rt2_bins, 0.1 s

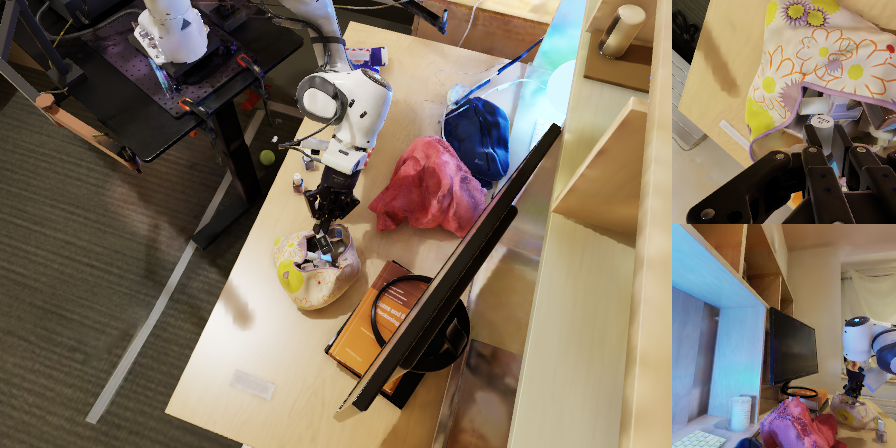R 704 -183 125, 12 -62 -78, 48 72 -50, 16. Camera 1074 -530 1138, -31 33 -89, 74 67 -1

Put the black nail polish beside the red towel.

0 124 138 127 131 127 129 237
